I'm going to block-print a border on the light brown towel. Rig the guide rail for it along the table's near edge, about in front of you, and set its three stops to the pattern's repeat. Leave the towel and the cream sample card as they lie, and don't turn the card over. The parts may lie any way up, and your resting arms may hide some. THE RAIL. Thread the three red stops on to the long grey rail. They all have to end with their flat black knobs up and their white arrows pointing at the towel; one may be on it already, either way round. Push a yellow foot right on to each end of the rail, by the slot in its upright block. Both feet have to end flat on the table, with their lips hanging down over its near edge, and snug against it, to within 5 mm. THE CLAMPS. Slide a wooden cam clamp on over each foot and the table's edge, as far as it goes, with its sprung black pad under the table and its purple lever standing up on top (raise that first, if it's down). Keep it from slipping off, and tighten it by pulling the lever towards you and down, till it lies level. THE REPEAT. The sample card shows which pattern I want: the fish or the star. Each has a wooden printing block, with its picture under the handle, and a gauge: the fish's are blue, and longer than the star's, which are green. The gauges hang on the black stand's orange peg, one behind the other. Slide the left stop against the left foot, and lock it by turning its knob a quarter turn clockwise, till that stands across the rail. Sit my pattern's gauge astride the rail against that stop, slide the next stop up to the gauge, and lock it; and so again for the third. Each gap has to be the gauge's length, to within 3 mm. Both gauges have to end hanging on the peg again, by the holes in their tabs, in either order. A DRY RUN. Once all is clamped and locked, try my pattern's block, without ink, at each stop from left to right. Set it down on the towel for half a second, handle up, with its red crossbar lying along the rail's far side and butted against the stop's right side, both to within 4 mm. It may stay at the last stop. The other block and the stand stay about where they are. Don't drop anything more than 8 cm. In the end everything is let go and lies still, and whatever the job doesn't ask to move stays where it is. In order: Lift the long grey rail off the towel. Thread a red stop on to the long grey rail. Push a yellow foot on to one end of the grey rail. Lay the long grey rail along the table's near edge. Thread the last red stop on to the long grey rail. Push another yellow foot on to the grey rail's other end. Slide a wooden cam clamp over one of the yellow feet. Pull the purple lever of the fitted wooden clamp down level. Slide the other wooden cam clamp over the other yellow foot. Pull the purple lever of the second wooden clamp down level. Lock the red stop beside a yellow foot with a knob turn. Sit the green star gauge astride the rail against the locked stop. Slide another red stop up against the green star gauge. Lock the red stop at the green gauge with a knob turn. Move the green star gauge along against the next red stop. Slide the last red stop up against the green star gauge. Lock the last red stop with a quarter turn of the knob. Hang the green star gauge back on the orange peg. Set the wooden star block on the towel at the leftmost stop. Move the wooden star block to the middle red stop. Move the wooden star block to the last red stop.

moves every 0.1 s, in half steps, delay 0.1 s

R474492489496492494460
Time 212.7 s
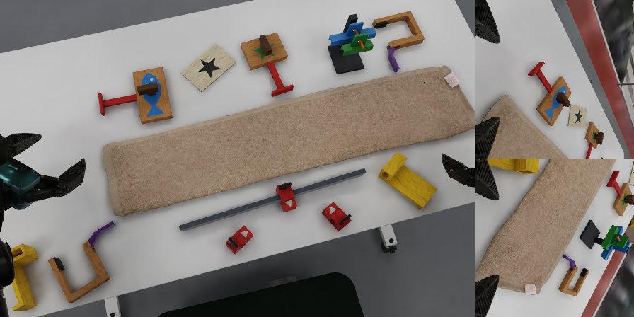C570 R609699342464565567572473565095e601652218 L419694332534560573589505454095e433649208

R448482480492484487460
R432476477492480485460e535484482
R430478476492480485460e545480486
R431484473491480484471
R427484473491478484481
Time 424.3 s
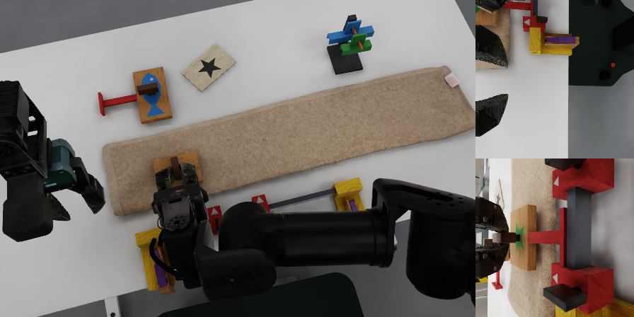C570 R469698324482569570403500475014e567641275 L434679293507597477404501474041e405594242

R499506496498500499507e499494508
hold
R504502501
R503502499
hold
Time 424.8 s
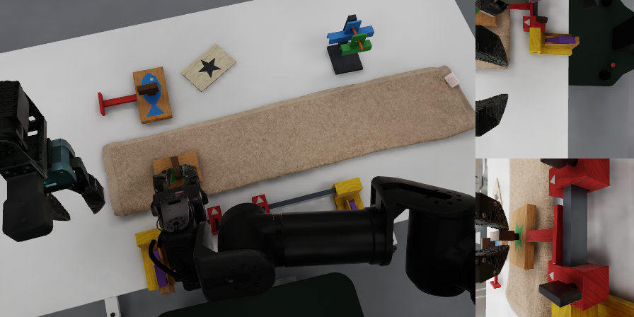C570 R469699323482569570403500475022e566640275 L434679293507597477404501474041e405594242

R501500503
R501498504
R501496504
R499498502
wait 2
R502500501500500500479
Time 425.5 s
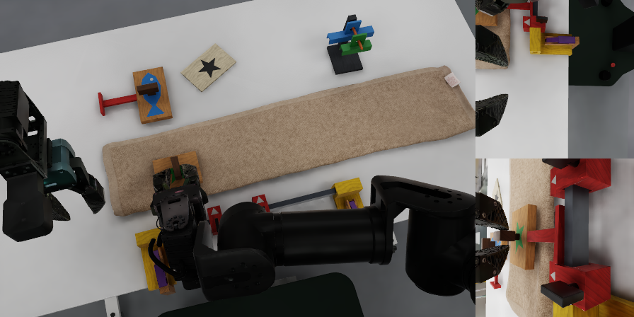C570 R469699323482569570403500475022e566640275 L434679293507597477404501474041e405594242

R502500501500500500479
R500500500500500500485
R500500500500500500487
R500500500500500500487
R498500499500500500487
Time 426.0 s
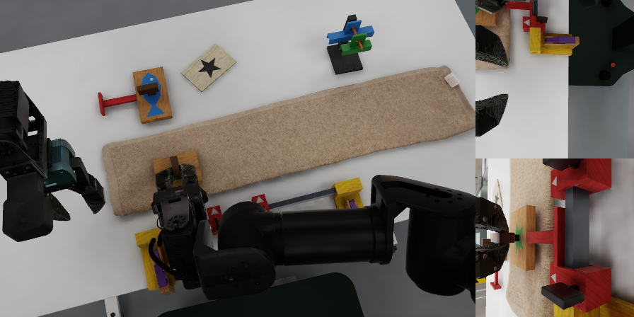C570 R469699324482569570403500475014e567640276 L434679293507597477404501474041e405594242

R504466506508500496490
R509434511513500494490
R530442518509500497490
R555468525
R573492527
R568496523
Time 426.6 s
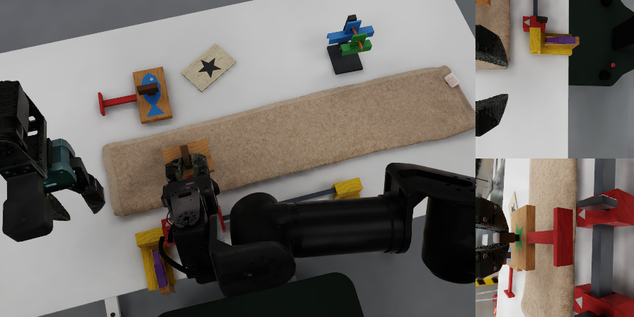C570 R477690327484566573403505475014e573638279 L434679293507597477404501474041e405594242

R542500514
R536500512
R535500510
R542502514
R527500509
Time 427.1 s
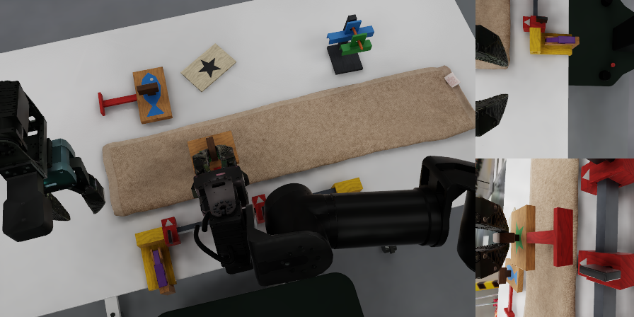C570 R488690330485566574403505475014e584636281 L434679293507597477404501474041e405594242

R515508505
R508516501
R506518500
R506516500
R506514502
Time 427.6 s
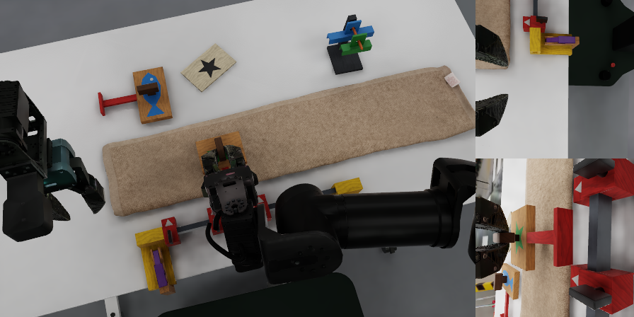C570 R491692331484566574403505475014e587636280 L434679293507597477404501474041e405594242

R506514502
R508516501
R506512500
R504506501
hold
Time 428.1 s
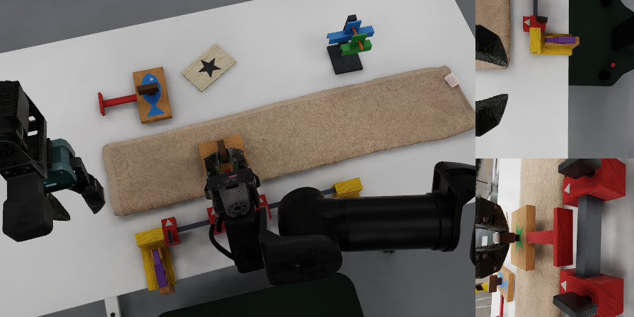C570 R492695331484566573403505475014e587637279 L434679293507597477404501474041e405594242

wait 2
R498502493499500502490
R494504485499500504490
R495506484498498506490
R494508485
R500510494
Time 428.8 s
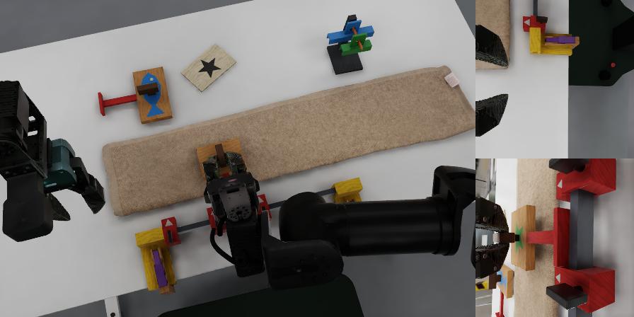C570 R491696329482566573403502475014e588638278 L434679293507597477404501474041e405594242

R499512496
R499514496
R497514495
R499512496
R497506495500500500514
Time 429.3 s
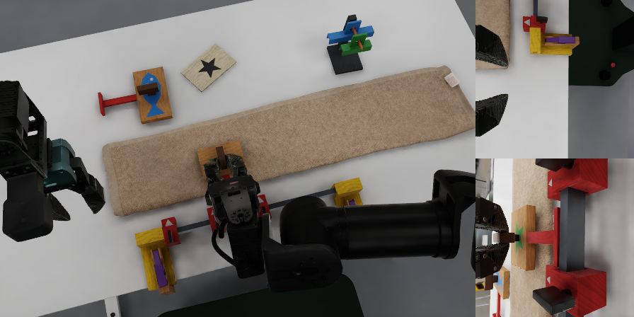C570 R492698329482566573403502475014e588639277 L434679293507597477404501474041e405594242

R497504495500500500509
R497502495500500500507
hold
hold
hold
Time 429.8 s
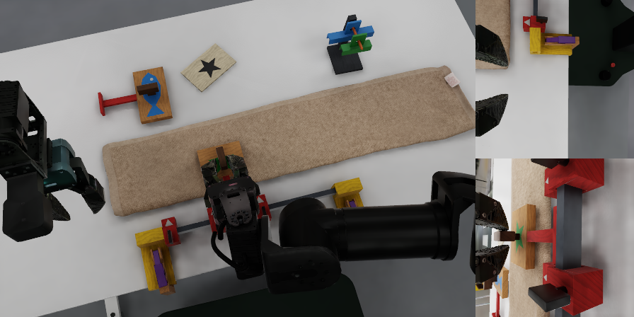C570 R491699328482566573403502475022e588639277 L434679293507597477404501474041e405594242

hold
R499498502
R501496504
R501496504
R501498504
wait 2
R499498502500500500479
R499498502500500500479
R499498502500500500485
R499498502500500500487
R499498502500500500487
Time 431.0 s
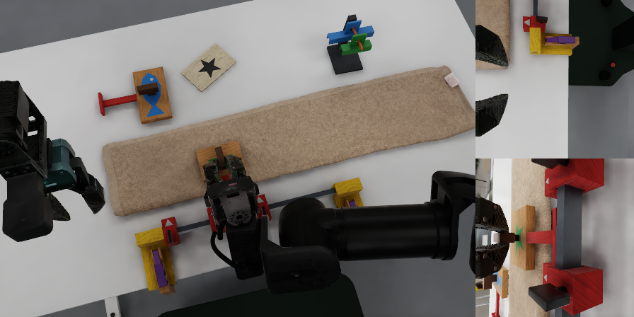C570 R491699328482566573403502475014e588639277 L434679293507597477404501474041e405594242

R500498500500500500487
R503468505502500501490
R507436511506498500490
R529440520506498500490
R556462523
R572488524
R569496521
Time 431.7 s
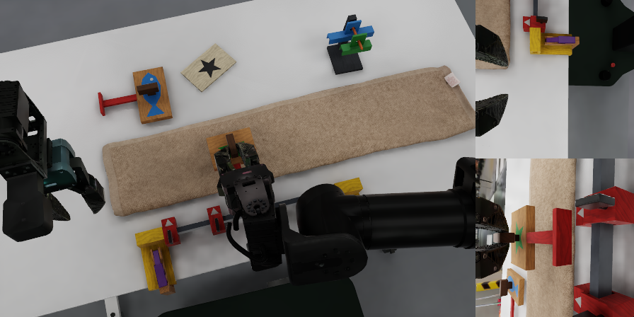C570 R497689331482564575403503474014e594635280 L434679293507597477404501474041e405594242

R542502512
R537502510
R535500508
R545502511
R528502505e525498487
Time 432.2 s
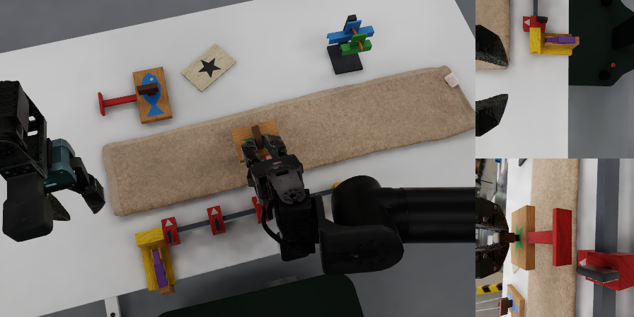C570 R510689336482564575404503474014e606631279 L434679293507597477404501474041e405594242

R516510501e513506487
R509518499
R507520498
R507518498
R505516497
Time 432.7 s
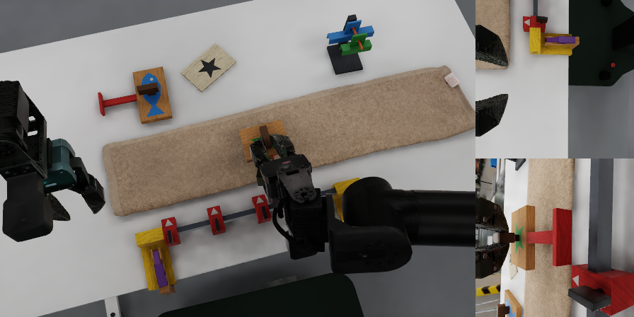C570 R513692336482564575403503474014e609631277 L434679293507597477404501474041e405594242

R507518498
R507518498
R505514497
R503508497
hold
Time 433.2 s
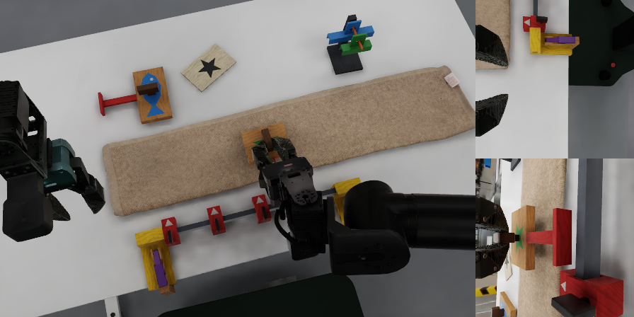C570 R514695336482564575403503474014e609632276 L434679293507597477404501474041e405594242

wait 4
R498504493497500501490
R496506486
R495508484496500501490
R494508485496500501490
R492508491
R496510494
